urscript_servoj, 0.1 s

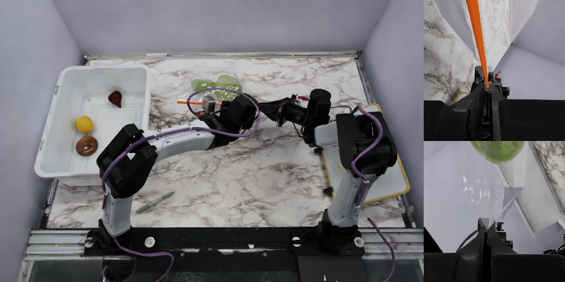R joints 4 109 44 50 -52 105, 401 -123 152, 54 83 -16, -48 14 -87, 2. L joints -53 111 78 -5 -30 -113, 381 -95 168, 82 -24 -52, 50 -11 86, 7. Camera -195 16 970, 50 2 -87, 0 -100 -2
servoj([0.0675, 1.8966, 0.7645, 0.8655, -0.9032, 1.8407]) # right
rq_move(249) # right
servoj([-0.9220, 1.9326, 1.3694, -0.0839, -0.5284, -1.9760]) # left
rq_move(237) # left

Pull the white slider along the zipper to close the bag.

servoj([0.1206, 1.8972, 0.7628, 0.8758, -0.9343, 1.8598]) # right
rq_move(255) # right
servoj([-0.9594, 1.9561, 1.3945, -0.0487, -0.5114, -2.0279]) # left
rq_move(255) # left
